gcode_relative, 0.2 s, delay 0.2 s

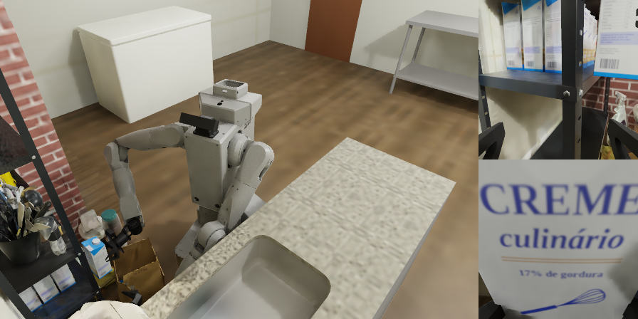R 536 -362 104, 97 -23 -10, -23 -97 1, 65. L 638 -197 -8, 14 -97 21, -99 -15 -1, 89. Base. Camera 1123 627 1402, -72 -33 -61, -41 91 0

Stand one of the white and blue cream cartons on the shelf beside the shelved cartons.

T1 G91 G1 X0.6 Y-0.2 Z0.8 A0.0 B0.0 C0.0 S50.2
